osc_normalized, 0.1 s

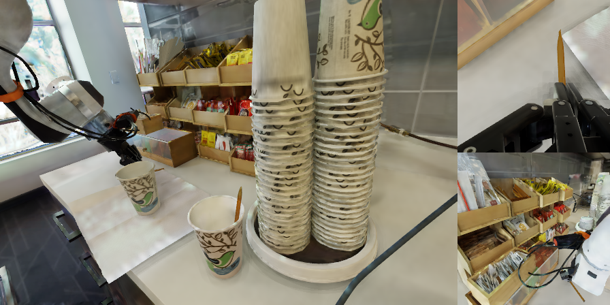R 499 178 15, 37 -27 -89, -61 -80 -1, 6. Camera 203 -516 329, 66 64 -39, 65 -75 -12

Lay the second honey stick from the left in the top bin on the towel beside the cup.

[-0.012, -0.058, -0.002, 0.000, 0.001, -0.022, 0.88]
